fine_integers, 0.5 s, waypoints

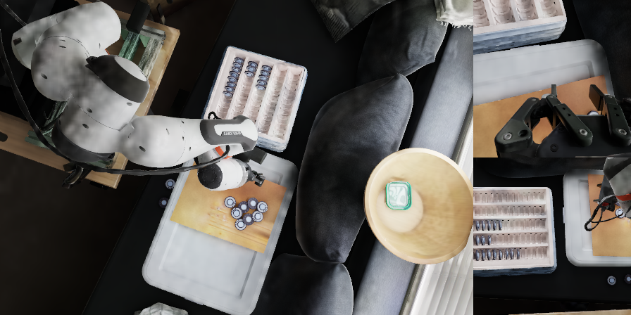R 523 -78 -90, 28 30 -91, 95 -22 22, 53. Camera 553 -318 1200, -7 20 -98, 94 34 0
52298,-7808,-9016,-23240,-19268,-6412,5296

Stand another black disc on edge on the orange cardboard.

57870,-19180,-11006,-26153,-9173,-7608,5277
